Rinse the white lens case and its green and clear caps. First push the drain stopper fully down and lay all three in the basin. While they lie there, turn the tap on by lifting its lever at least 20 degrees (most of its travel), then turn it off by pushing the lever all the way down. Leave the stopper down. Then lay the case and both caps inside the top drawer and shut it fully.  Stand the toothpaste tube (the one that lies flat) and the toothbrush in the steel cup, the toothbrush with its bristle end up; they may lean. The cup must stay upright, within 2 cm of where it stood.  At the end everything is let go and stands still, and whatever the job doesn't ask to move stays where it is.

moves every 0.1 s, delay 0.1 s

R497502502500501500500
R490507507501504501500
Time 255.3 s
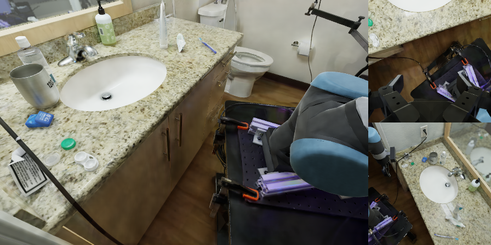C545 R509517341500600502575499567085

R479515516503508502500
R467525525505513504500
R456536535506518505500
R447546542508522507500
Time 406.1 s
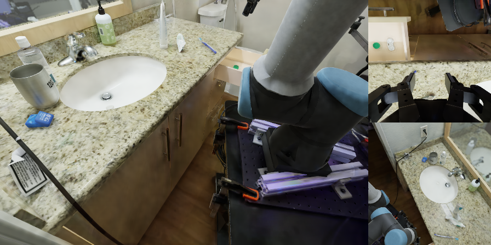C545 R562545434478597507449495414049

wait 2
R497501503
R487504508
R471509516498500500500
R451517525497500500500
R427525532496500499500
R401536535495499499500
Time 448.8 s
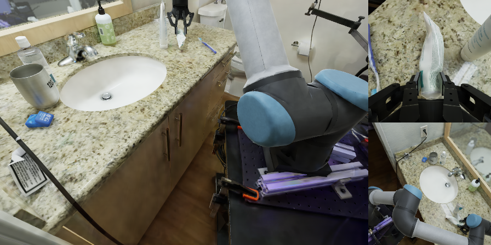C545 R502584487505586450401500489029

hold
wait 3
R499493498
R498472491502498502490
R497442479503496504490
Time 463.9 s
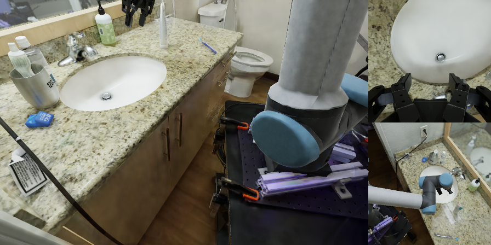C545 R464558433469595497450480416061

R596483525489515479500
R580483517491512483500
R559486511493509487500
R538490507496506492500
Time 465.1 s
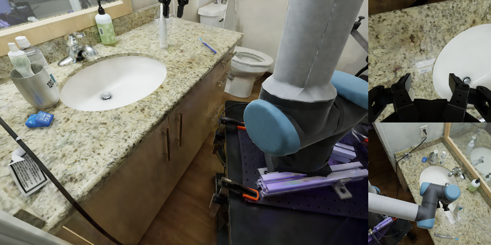C545 R495552441491599487432485428061

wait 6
R501503504
R506506517498502497500
R515512536495504492500
R525519557492507487500
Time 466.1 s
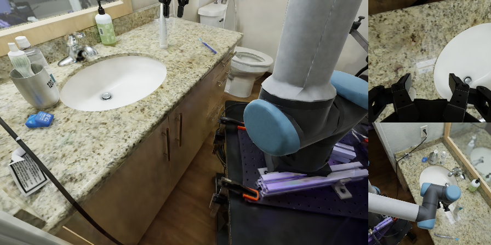C545 R496553442492599487432485429061

R537527575489510483500
R549535588486512479500
R559543593484513477500
R567549592483512476500
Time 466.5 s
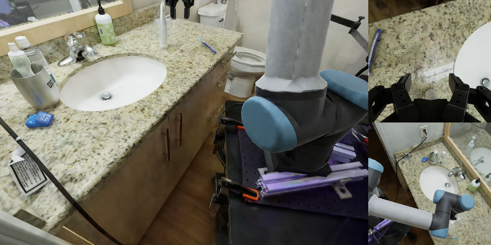C545 R503559459504598479425489435061

R570551586483511477500
R568550574484509479500
R561545560487508482500
R547535543490506486500
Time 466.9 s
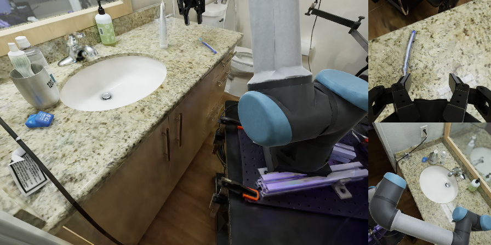C545 R519571480519592465418496444061

R532523526493504491500
R519513515496502495500
R510507507498501497500
R505503503
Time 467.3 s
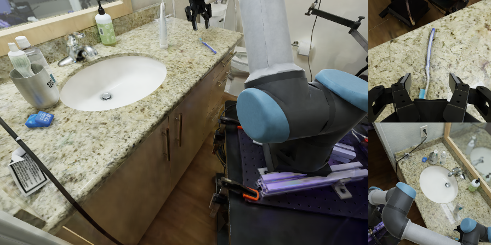C545 R528577488526587458415500447061

R502501501
hold
hold
hold
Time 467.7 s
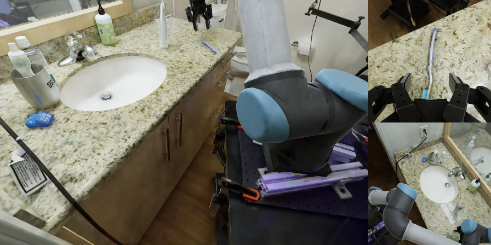C545 R529578489527587458415500447061

R501503499500500500492
R501506497500499500492
R503511495500498500473
R504516493500498500473
R504514493500498500480
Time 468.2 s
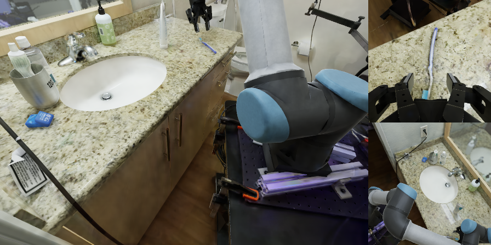C545 R530580488527586457415500447053

R504515492500498501482
R504515491500498501495
R504513492
R505513492
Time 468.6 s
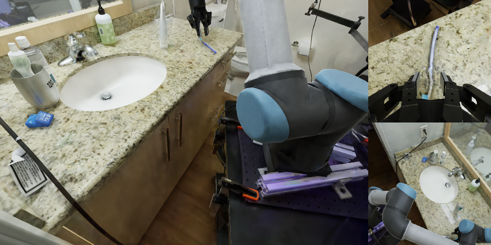C545 R531584487528586457416500446034

R505512492
R505511492
R504510493
R503507494
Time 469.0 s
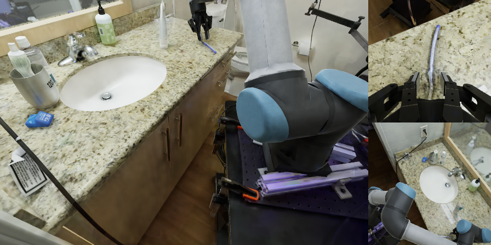C545 R532588485528586457416500445034

R503506495
R502504496
R502502497
R501500498
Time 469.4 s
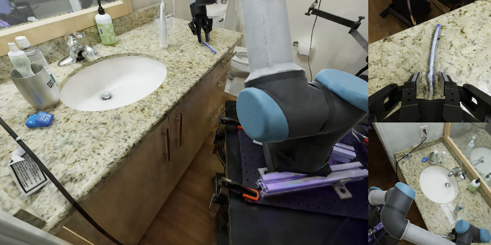C545 R533590484528586457416500445034

R501499498
R500498499
R500497499
R500497499
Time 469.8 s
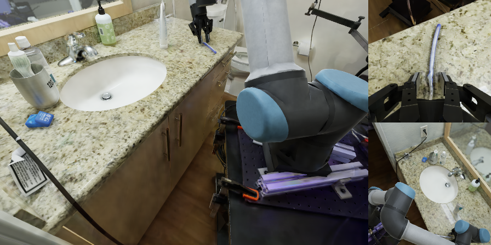C545 R533591483528586458416500445034

R500498499
R500499500500500500466
R500500500500500500466
R500500500500501500466
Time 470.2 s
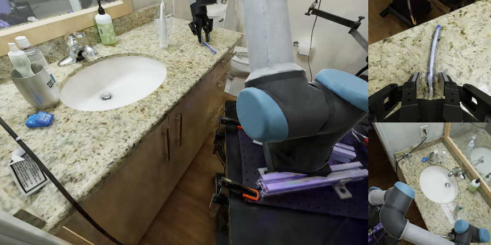C545 R533590483528586458417500445034

hold
R500500500500501500480
R500500500500500500492
R500500500500500500492
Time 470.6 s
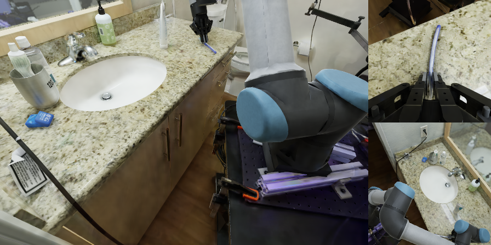C545 R533590483527587458416500445008

R500500500500500500492
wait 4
R500494500
R500488500
R500482500
R499478501
R499481501
R499485501
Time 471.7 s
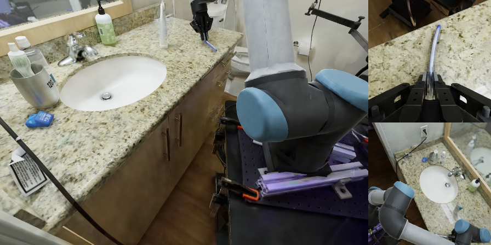C545 R533587483527586458416500445008

R499490501
R499494501
R499496501
R499498501
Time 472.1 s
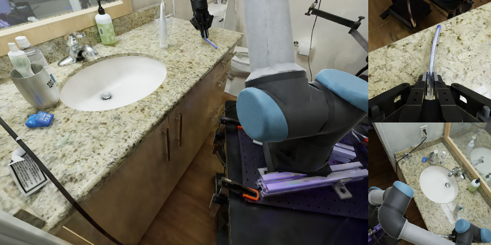C545 R533584483527586458416500445008

R499498501
hold
hold
hold
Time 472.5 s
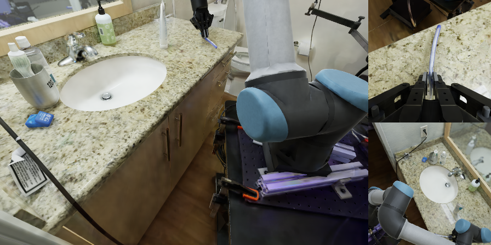C545 R533584483527587458416500445008

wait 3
R496496497501499500492
R484483489505497503492
R466464476510495506492
R446443458516491510492
R429424437522487514492
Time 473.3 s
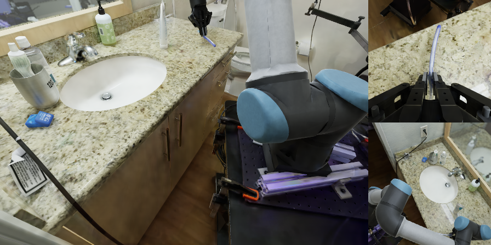C545 R529579481526589462417500444008

R441436445518489512492
R435428428521486515492
R433423411523484518492
R447439425519487515492
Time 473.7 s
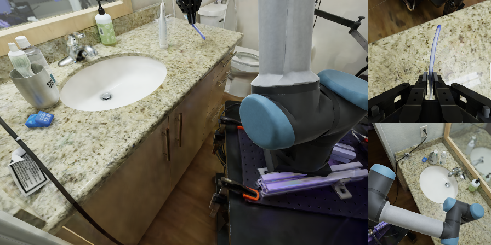C545 R513562467519596480423502436008

R446434408521484518492
R449435396522483520492
R462450415517486516492
R465451407518485517492
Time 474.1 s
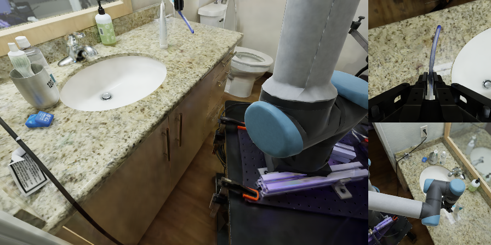C545 R499545446505600500431503427008

R471457407517485517492
R477463411515485516492
R483472426512488514492
R490483449508491509492
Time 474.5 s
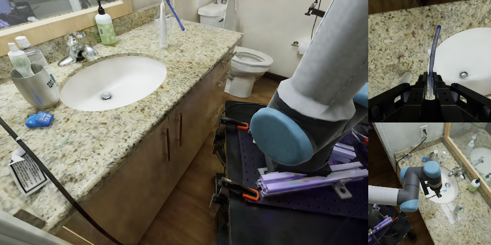C545 R491533424490599514440505420008

R495492470505495506492
R498498484502497503492
R499501492
R500502496
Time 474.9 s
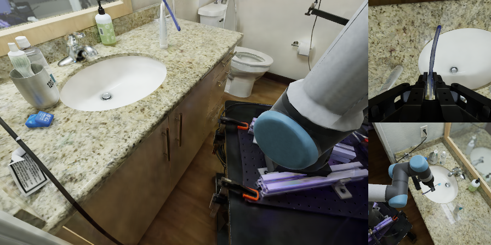C545 R490529415483597519444506417008

R500503498
R500503499
R500502500
hold
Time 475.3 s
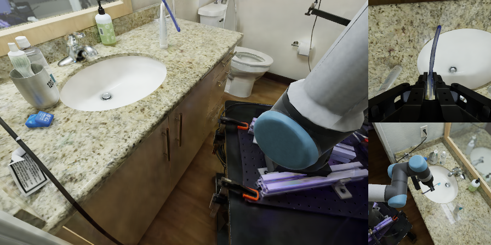C545 R489530414483597518445506417008

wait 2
R497501501501500500492
R486501501502498502492
R470502500505495504492
R451502498507492508492
R431502493510489511492
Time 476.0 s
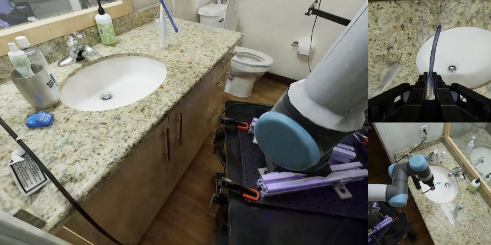C545 R486530414481596520446507416008

R413502486512486515492
R398502476513483518492
R386501464514481521492
R380500450514479524492
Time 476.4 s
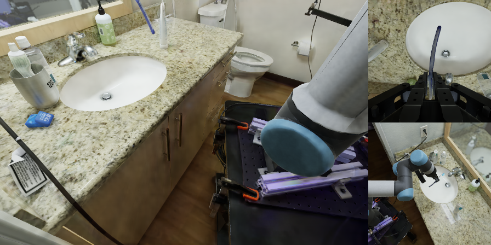C545 R467530411468591526455509411008

R407499457511483519492
R408498446510482520492
R409498436510481521492
R407497422510480522492
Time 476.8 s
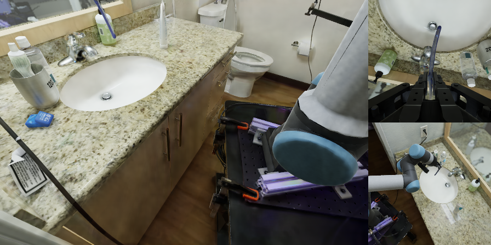C545 R442530400448581528468512406008

R408496411510478524492
R416496405509479524492
R428496405507480522492
R442497412506482520492
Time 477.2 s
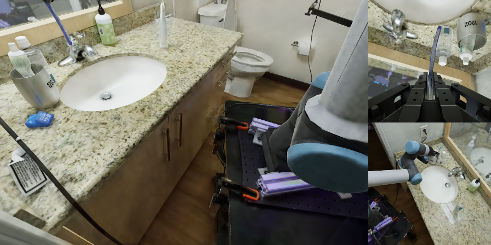C545 R420529381429566524482516403008

R456498424504485516492
R470499443503489512492
R482500463501493507492
R490500478501496504492
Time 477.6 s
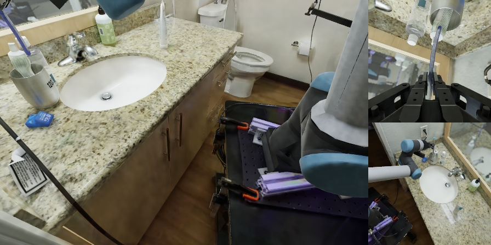C545 R408528362418554516493518402008

R495501489
R497501495
R498501498
hold
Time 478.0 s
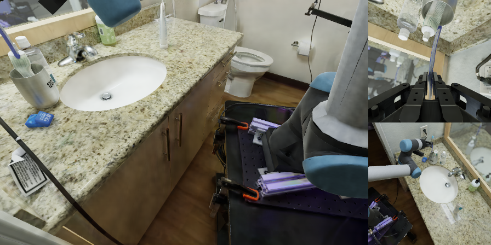C545 R406528358416552514495519402008

hold
hold
hold
hold
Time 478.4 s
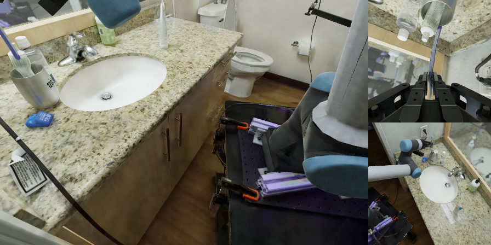C545 R406528358416552514495519402008

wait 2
R501505500
R501511500
R502517500
R502522499
R503525499
R503526499
